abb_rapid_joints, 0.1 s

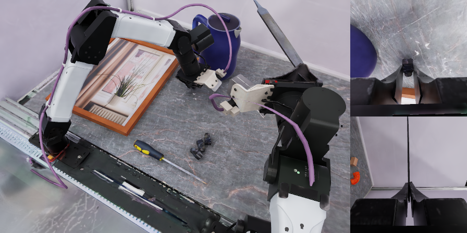R joints 11 33 40 -7 -14 -90, 275 -240 350, 90 43 0, 0 -1 100, 4. L joints -31 126 97 -42 7 69, 427 64 29, 21 -28 -94, -95 16 -27, 19. Camera -205 -227 716, 54 31 -78, 50 -87 0
T_ROB_R: MoveAbsJ [11.4,33.4,39.8,-6.5,-13.9,-89.6], vmax, fine, tool0;
T_ROB_R: g_MoveTo 3.8;
T_ROB_L: MoveAbsJ [-30.8,125.9,97.2,-42.0,6.8,69.5], vmax, fine, tool0;
T_ROB_L: g_MoveTo 18.8;

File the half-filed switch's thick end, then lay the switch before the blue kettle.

T_ROB_R: g_MoveTo 0.0;
T_ROB_L: MoveAbsJ [-30.5,127.0,97.2,-42.5,7.6,70.0], vmax, fine, tool0;
T_ROB_L: g_MoveTo 0.0;
